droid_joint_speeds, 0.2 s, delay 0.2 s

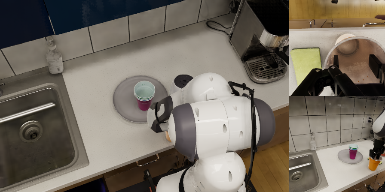R joints -15 -7 -1 -167 1 161 -19, 332 -89 228, 2 0 -100, 0 100 0, 53. Camera -188 245 1427, 50 -19 -85, -35 -94 0

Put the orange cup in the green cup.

[0.04, -0.49, 0.03, 0.13, 0.04, -0.59, 0.03, 0.38]
